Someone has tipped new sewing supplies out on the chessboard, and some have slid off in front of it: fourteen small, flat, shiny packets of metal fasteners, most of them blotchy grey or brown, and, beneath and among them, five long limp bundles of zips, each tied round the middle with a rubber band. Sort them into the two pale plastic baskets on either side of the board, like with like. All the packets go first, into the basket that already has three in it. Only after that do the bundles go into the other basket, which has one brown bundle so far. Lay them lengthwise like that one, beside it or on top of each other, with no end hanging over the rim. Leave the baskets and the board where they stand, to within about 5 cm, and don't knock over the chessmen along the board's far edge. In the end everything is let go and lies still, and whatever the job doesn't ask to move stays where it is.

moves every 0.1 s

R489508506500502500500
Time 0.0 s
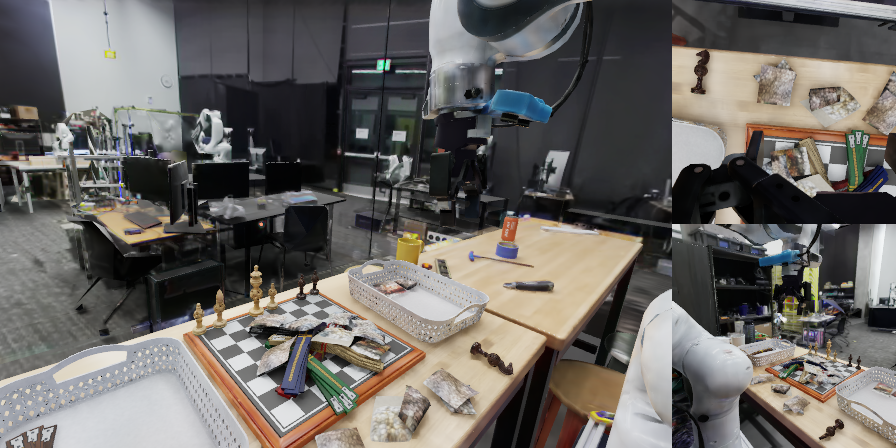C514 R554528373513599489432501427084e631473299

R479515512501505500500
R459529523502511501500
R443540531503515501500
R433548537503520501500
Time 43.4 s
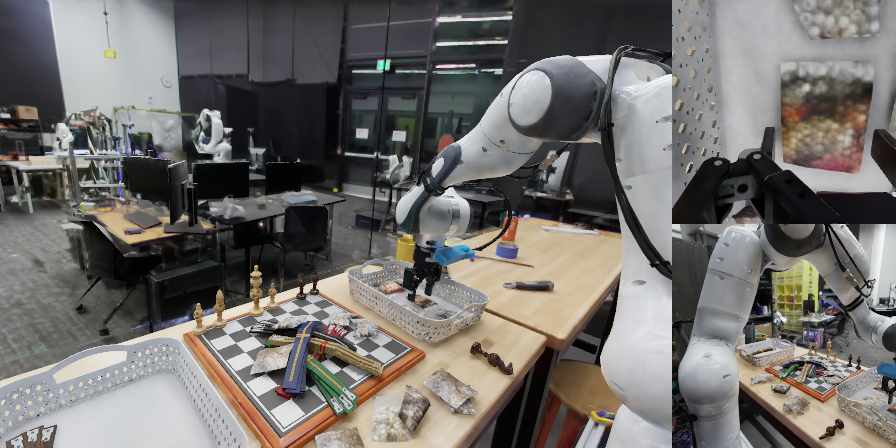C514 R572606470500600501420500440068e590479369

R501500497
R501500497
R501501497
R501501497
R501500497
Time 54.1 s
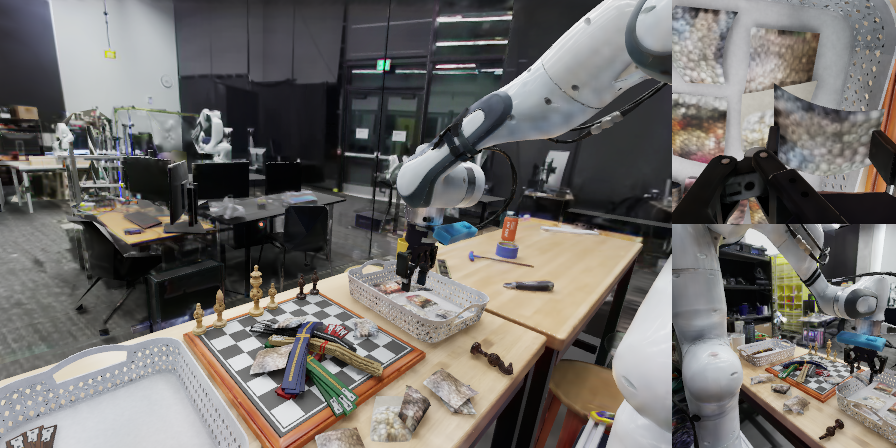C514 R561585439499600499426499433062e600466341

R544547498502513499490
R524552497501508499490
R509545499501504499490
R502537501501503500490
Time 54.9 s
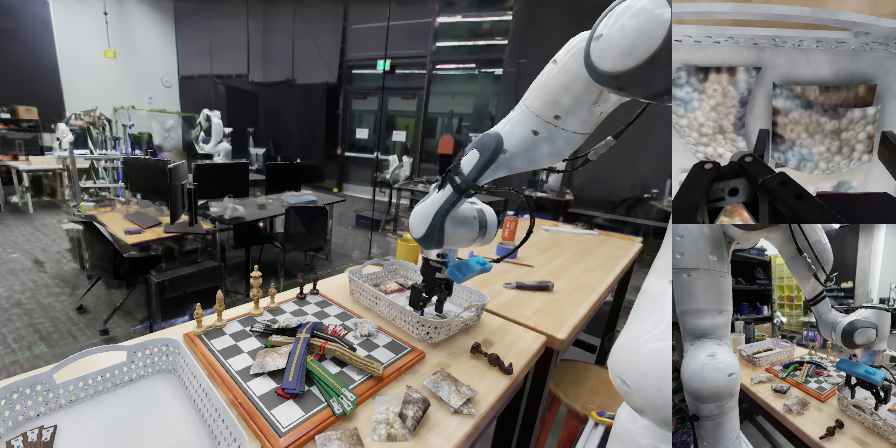C514 R570604438501600500421501439078e597468348

R497498502
R498498502
R498498502
R498498502
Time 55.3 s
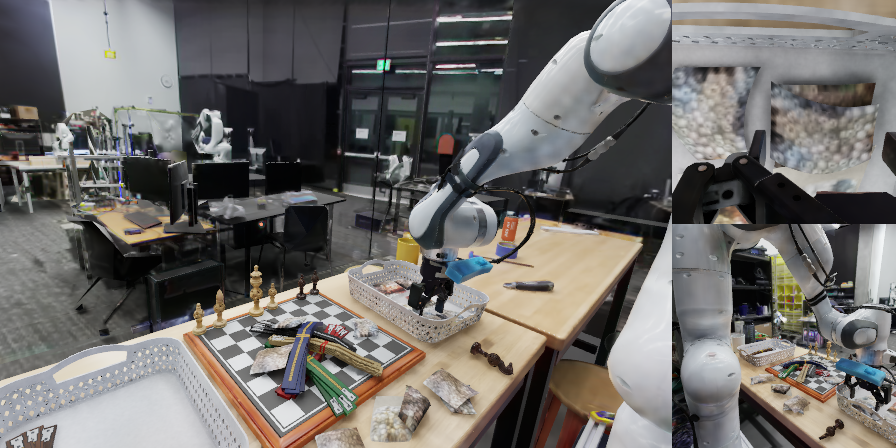C514 R570604438500600500420500439081e597468348

R498498502
R499498501
hold
hold
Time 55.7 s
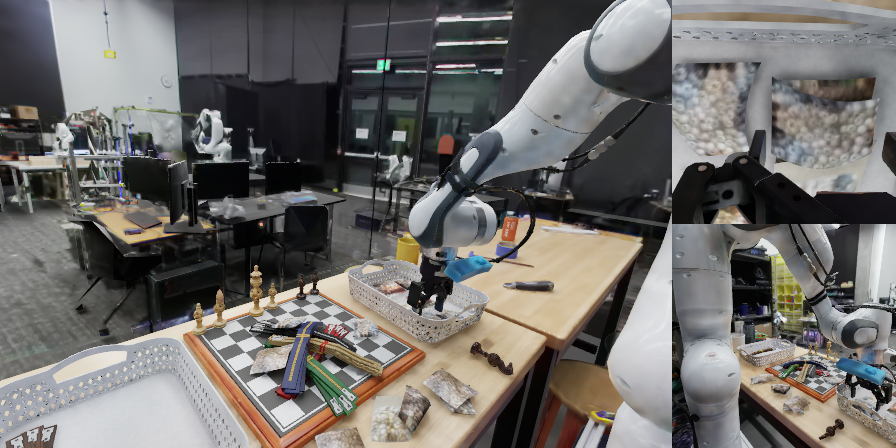C514 R569603439500600500420500440081e597468348

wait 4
R500487499
R500474499
R493452496500506500493
R487435492500512500493
R467437483500520499495
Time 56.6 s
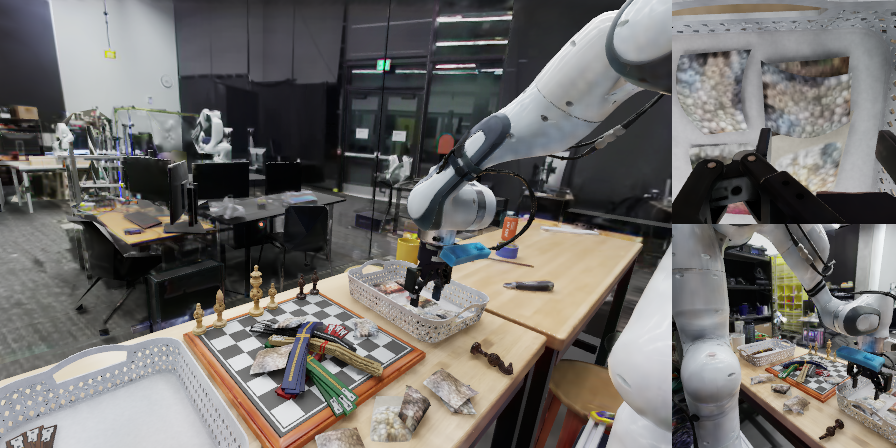C514 R565592439499600500415499447074e599466343

R450446476500525499500
R436468470500528498500
R430486468500530498500
R434500472499527497500
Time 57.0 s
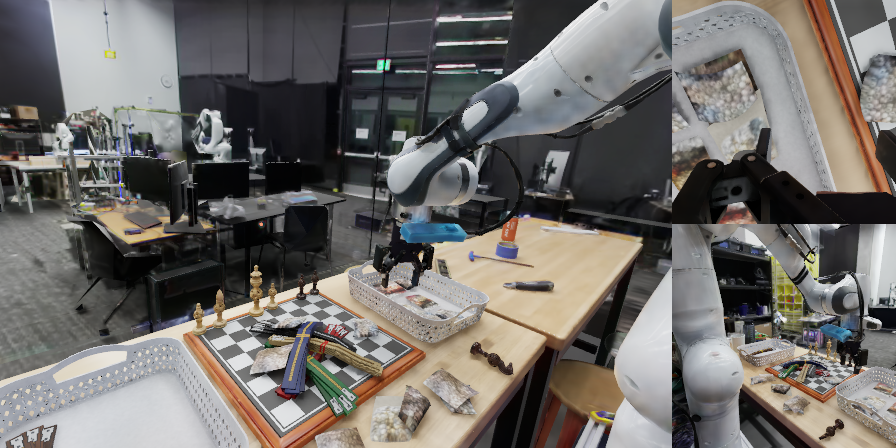C514 R544581430498600501404498473074e600465335

R441506476499524497500
R455510485499517497500
R467514492499512498500
R483512500500506498500
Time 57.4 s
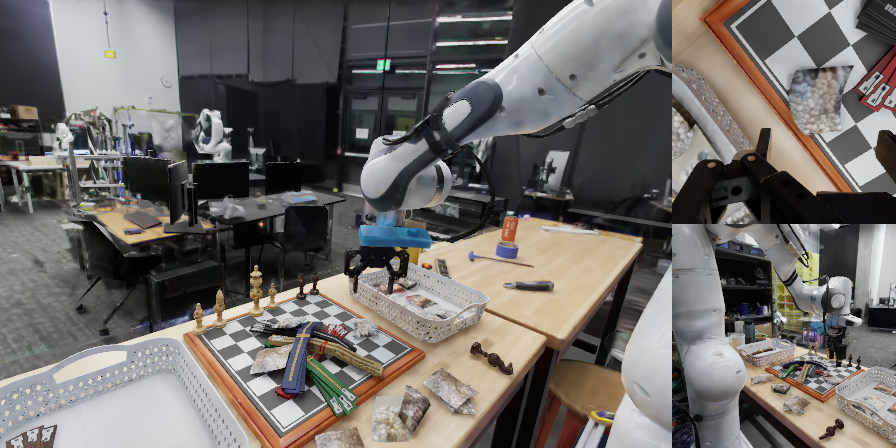C514 R529582422498600500400498491074e597465336

R493509505500503498500
R499506507
R500504507
R501504506
